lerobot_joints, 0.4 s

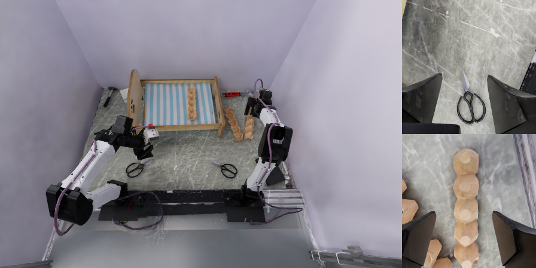R joints -10 109 79 -17 3 2, 480 -397 98, 67 -16 -73, -23 -97 1, 80. L joints -13 61 50 -52 36 47, 201 175 150, 23 -66 -71, -94 -34 1, 66. Camera -193 -20 974, 51 -5 -86, 0 -100 6
{"right_j1.pos": -10.3, "right_j2.pos": 108.6, "right_j3.pos": 79.1, "right_j4.pos": -17.3, "right_j5.pos": 2.6, "right_j6.pos": 1.9, "right_grip.pos": 93, "left_j1.pos": -13.4, "left_j2.pos": 60.6, "left_j3.pos": 49.8, "left_j4.pos": -51.8, "left_j5.pos": 35.9, "left_j6.pos": 47.0, "left_grip.pos": 76}

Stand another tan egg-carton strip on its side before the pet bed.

{"right_j1.pos": -10.5, "right_j2.pos": 111.7, "right_j3.pos": 72.2, "right_j4.pos": -7.2, "right_j5.pos": 2.9, "right_j6.pos": 2.1, "right_grip.pos": 92, "left_j1.pos": -13.4, "left_j2.pos": 60.6, "left_j3.pos": 49.8, "left_j4.pos": -51.8, "left_j5.pos": 35.9, "left_j6.pos": 47.1, "left_grip.pos": 76}
